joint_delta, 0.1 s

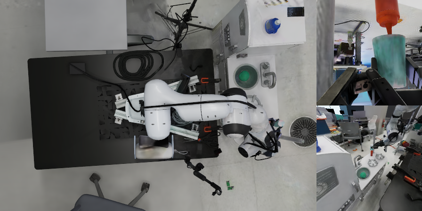R joints 2 72 -22 -89 134 123 -147, 725 -109 157, 77 40 -50, -46 89 0, 43. Camera -58 22 2029, 5 0 -100, 100 -3 5

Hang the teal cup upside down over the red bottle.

R495527502521508497496460
